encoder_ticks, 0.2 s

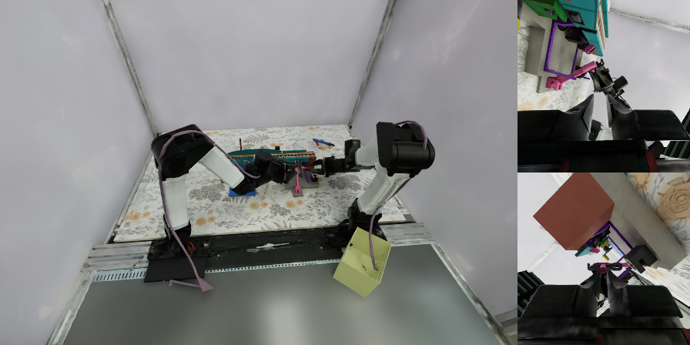R joints -9 84 26 6 -52 78, 284 -191 91, 51 72 -47, -67 -1 -74, 11. L joints -61 101 40 45 -13 -102, 236 -117 137, 65 -71 -27, 28 -11 95, 28. Camera -381 67 707, 73 -6 -69, -8 -100 0
1941,3005,2346,2121,1457,2936,11,1349,3199,2504,2557,1904,888,28

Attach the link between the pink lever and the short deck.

1948,3002,2346,2130,1460,2944,0,1349,3199,2504,2557,1904,888,29
